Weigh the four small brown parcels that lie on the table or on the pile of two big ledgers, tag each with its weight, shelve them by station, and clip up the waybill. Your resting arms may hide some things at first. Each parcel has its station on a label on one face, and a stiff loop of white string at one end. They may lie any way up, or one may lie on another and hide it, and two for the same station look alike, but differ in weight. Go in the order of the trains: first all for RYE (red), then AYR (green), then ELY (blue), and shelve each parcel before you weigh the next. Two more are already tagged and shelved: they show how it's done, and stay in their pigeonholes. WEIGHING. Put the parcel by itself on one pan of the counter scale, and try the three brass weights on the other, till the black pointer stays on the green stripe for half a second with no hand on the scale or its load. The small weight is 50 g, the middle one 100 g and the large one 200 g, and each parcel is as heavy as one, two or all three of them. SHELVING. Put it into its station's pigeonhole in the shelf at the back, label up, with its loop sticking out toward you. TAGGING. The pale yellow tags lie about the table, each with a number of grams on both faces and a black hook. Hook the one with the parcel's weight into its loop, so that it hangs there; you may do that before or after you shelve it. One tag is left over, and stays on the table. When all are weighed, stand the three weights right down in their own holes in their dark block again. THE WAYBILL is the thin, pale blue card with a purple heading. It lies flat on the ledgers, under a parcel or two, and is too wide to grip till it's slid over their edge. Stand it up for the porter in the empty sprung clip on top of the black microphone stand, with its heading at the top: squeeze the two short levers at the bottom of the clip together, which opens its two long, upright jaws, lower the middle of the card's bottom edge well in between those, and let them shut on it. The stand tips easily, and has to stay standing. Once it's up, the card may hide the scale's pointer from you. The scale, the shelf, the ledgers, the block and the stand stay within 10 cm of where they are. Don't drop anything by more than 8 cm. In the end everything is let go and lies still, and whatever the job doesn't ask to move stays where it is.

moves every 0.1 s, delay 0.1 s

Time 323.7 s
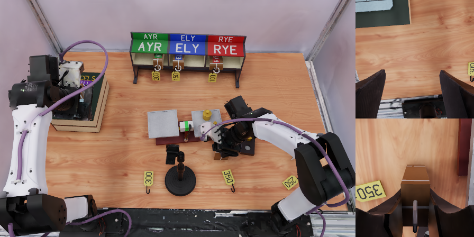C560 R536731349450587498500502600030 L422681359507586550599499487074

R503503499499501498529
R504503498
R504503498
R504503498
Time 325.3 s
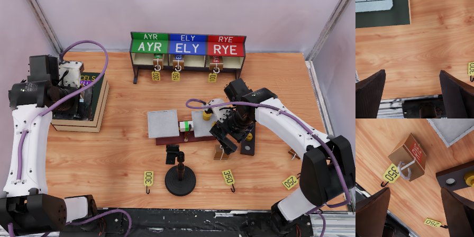C560 R543715350474596505564513576072 L422681359507586550599499487074

R495489497486550484500
R492494498487549484500
R490499499487548484500
R491502499489543486500
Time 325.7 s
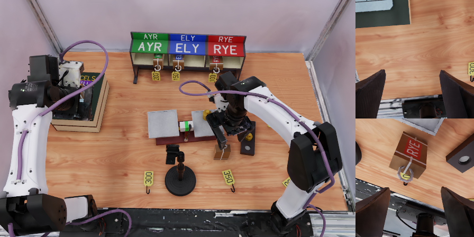C560 R541714350489599499592511538072 L422681359507586550599499487074

R491503501491538488500
R494505500495526491500
R496507499497516494500
R498504498499508496500
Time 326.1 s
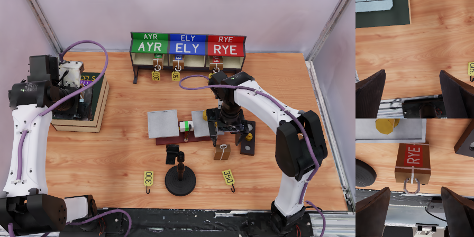C560 R538717351497600491600503505072 L422681359507586550599499487074

R499501498500504497500
R499500498501502498500
hold
hold
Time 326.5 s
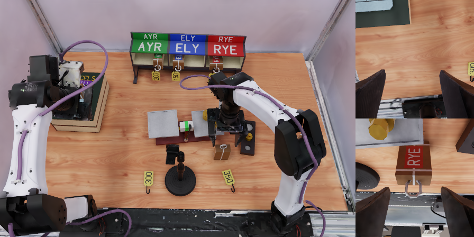C560 R538718351498600490600502499072 L422681359507586550599499487074

R500500497
R501500497
R501499498
hold
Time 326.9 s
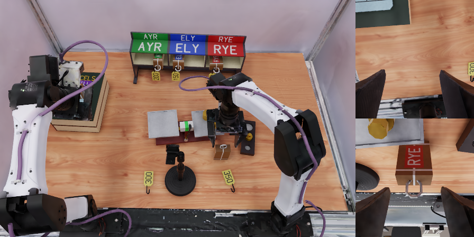C560 R538718350499600490600501499072 L422681359507586550599499487074

R500498501
hold
R499498501
R499498501
R496510502502499501500
R493523503503499502500
R496528499501499501500
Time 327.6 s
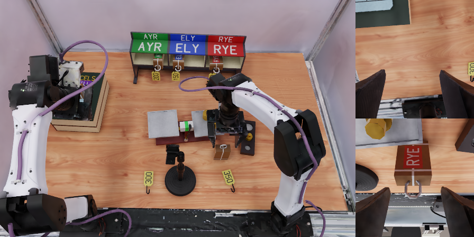C560 R538719350500600491600500499072 L422681359507586550599499487074

R498527497500499500500
R498517500
R498511502
R498507502
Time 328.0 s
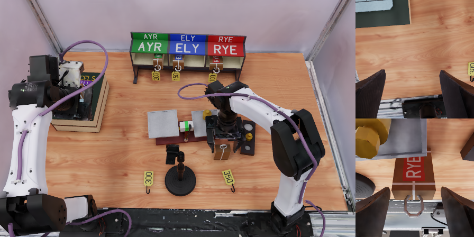C560 R537725349500600491600500501072 L422681359507586550599499487074

R500507502
R500506501
R500506500
R501506500498501499466
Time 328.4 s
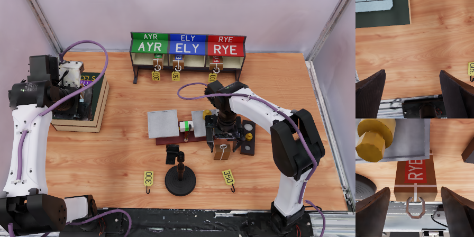C560 R537725349500600492600500501072 L422681359507586550599499487074

R501505499499500499466
R501503499499500500475
R501502499500500500487
R501501500500500500487
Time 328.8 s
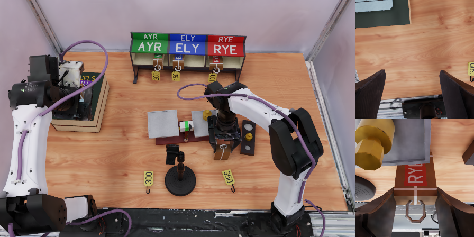C560 R537726349500600491600500501052 L422681359507586550599499487074

R501501500500500500487
R501501500
hold
R500496500
R500490501
R500484500
R500478500
R500478501
R499479501
R499482500
R499483500
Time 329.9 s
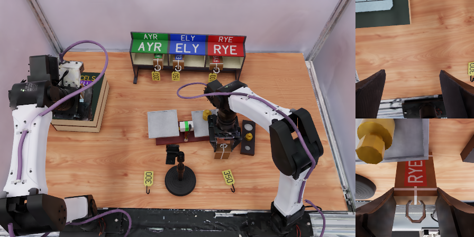C560 R537725349501600491600499501052 L422681359507586550599499487074

R499484501
R499484501
R504480503506499502490
R509477504511497503490
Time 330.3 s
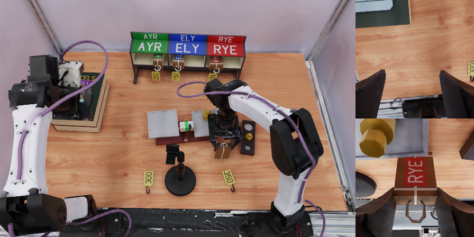C560 R537723350501600491600499501052 L422681359507586550599499487074

R518468507521495504490
R525462510528493505490
R528458519538492505490
R529455531545493505490
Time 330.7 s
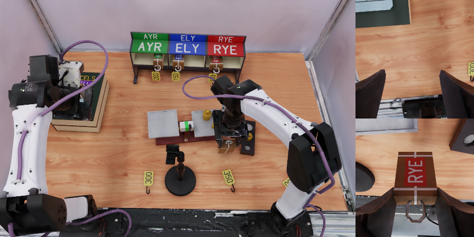C560 R541713349497600508600502504052 L422681359507586551599499487074

R523458547552495505490
R518458559555496504490
R512462570557499503490
R508461579558501503490
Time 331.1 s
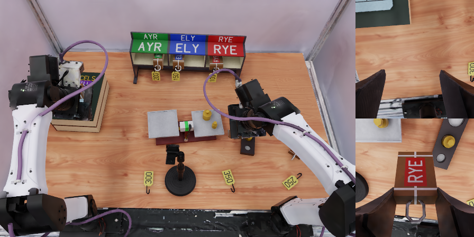C560 R549701354491588547599505510052 L422681359507586551599499487074

R504464582557504503490
R501462583556506503490
R499462581554508504490
R498459579553509505490
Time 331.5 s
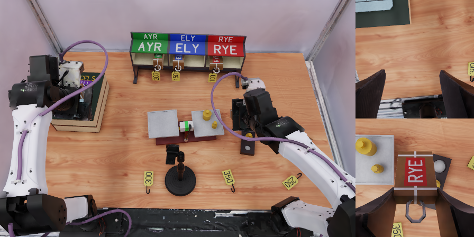C560 R552701369492564576599500511052 L422681359507586551599499487074

R498462578550510505490
R498466576548511505490
R499474576545511505490
R499478575544511505490
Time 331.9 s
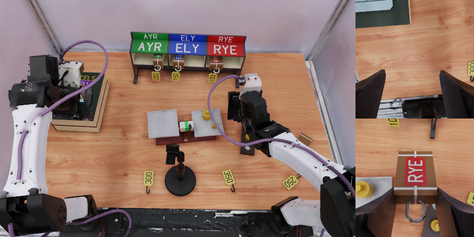C560 R550703384496542591600498506052 L422681359507586551599499487074

R499483573538510505490
R500488569533509504490
R502485560527507504490
R504472551523506504490
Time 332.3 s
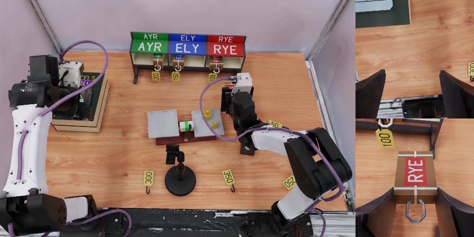C560 R549715399501531595600495500052 L422681359507586551599499487074

R503449538525504506490
R501440531526503507490
R501448522523502506490
R502458517519502504490
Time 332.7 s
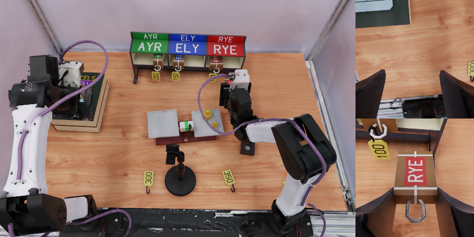C560 R549715407503526597600495498052 L422681359507586551599499487074

R503461515517502504490
R503462515517503504490
R502463514516502504490
R500465513515502505490
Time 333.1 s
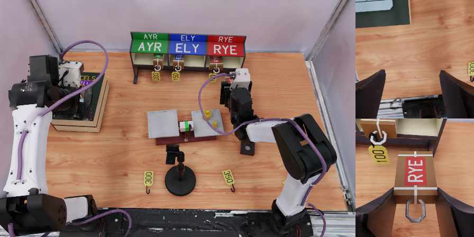C560 R550713408504523597600495497052 L422681359507586551599499487074

R498470510513501505490
R497476508511500504490
R497482505509500504490
R498486504507500503490
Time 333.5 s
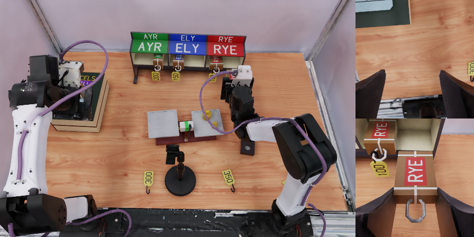C560 R550708410505515599600497495052 L422681359507586551599499487074

R498490502505500502490
R498494501503499501490
R499498500
hold
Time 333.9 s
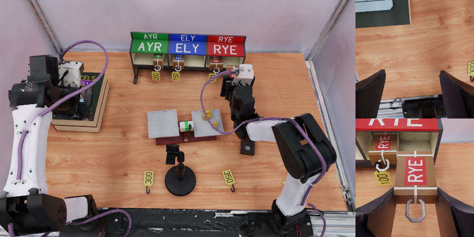C560 R550704411505510599600499495052 L422681359507586551599499487074

R499503499
R499504499
R499504499
R499504499
R499504499
R499504499
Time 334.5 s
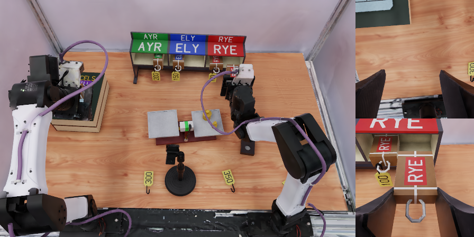C560 R550704411505509599600500495052 L422681359507586551599499487074

R500504499
R500503499
R500503499
R501503499
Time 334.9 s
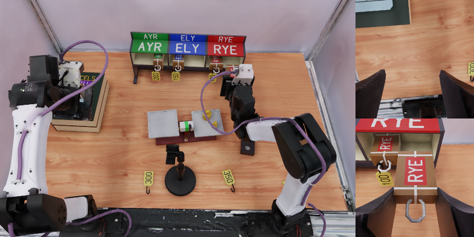C560 R550704411504509599600500496052 L422681359507586551599499487074

R501505506
R502507513500501500490
R502508517
R501502521
R499494519504501502490
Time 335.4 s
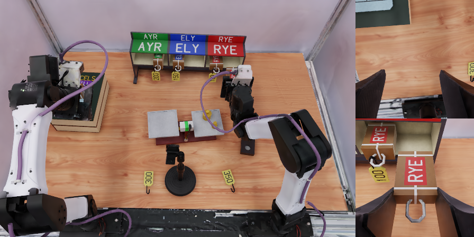C560 R551710413505513599600498495052 L422681359507586551599499487074

R498489518505501502490
R498487513505501502490
R498487509505501502490
R499486506505501502490
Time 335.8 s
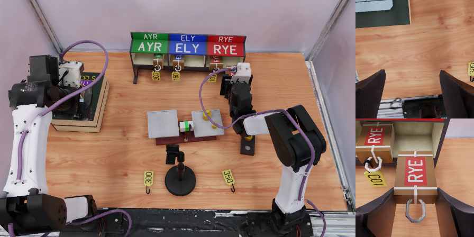C560 R551712417506513599600498494052 L422681359507586551599499487074

R499486506505501502490
R499486506505501502490
R499486506505501502490
R499487505504501502490
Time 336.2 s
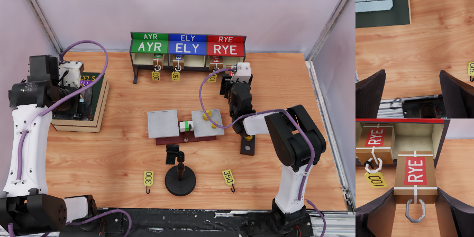C560 R551711417506512599600498494052 L422681359507586551599499487074

R500491503503501501490
R500495501
R501499500
hold
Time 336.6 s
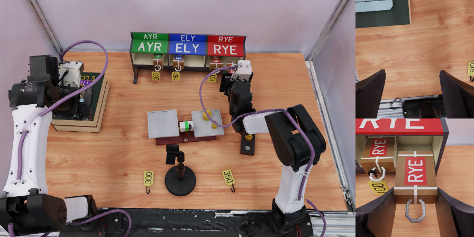C560 R550708419506509599600500494052 L422681359507586551599499487074

hold
hold
hold
hold
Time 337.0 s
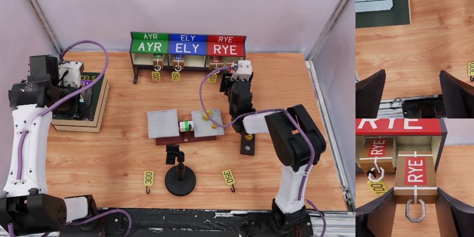C560 R551708419507509599600500493052 L422681359507586551599499487074

hold
R499501502
R499501504
R499502506
R499505507
R500508510
R501510513
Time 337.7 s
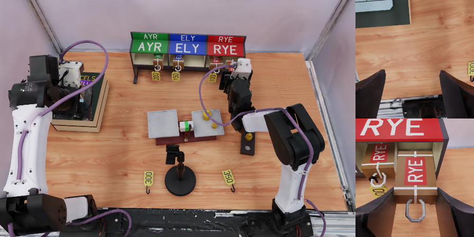C560 R550707421507508599600500493052 L422681359507586551599499487074

R502510516498499499490
R503510518497498499490
R502509519497498499490
R500508520497497499490
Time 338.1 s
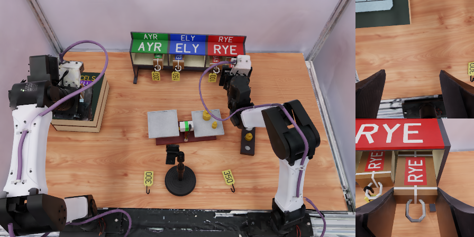C560 R551708426508507599600501492052 L422681359507586551599499487074

R498509518496497499490
R497511515496497499490
R498514511496497499490
R498517508496498498490
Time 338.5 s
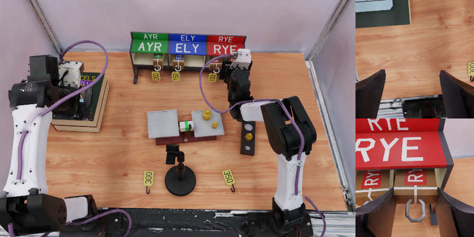C560 R551707432508505600600502492052 L422681359507586551599499487074

R499517504495498498490
R499513501496498498490
R499509500496498499490
R499506500497498499490
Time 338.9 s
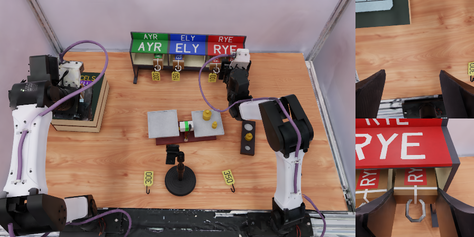C560 R551709434508507599600501492052 L422681359507586551599499487074

R499506500497498499490
R499507499497498499490
R499506499497498499490
R499505499
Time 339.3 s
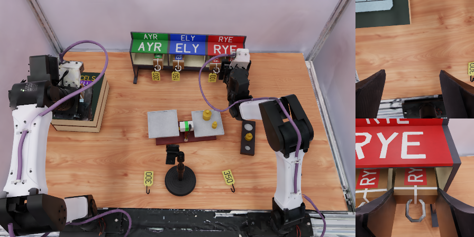C560 R551710434508508599600501492052 L422681359507586551599499487074

R499503499
hold
hold
hold
